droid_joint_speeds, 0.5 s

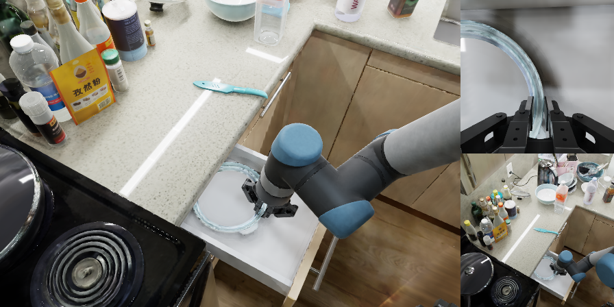R joints -177 -53 121 -165 -87 67, 525 176 -85, 12 6 -99, -89 -44 -14, 12. Camera 277 438 651, 47 -32 -82, -57 -82 0

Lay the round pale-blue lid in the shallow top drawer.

[0.01, 0.04, -0.02, -0.02, 0.00, 0.01, 0.96]
